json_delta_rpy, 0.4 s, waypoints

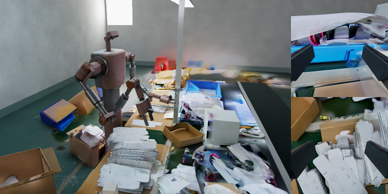R 505 -386 230, 34 -2 -94, -7 -100 -1, 78. L 530 382 92, 99 -4 -17, -4 -100 3, 78. Camera 944 -1676 907, -32 88 -34, 94 34 0

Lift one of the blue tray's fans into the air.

{"right": {"position": {"x": 0.1, "y": 0.0, "z": 0.1}, "rotation": {"roll": 0.0, "pitch": 0.0, "yaw": -0.1}}, "left": {"position": {"x": 78.5, "y": 2.8, "z": -11.4}, "rotation": {"roll": -0.1, "pitch": 0.5, "yaw": -0.5}, "grip": 0.99}}
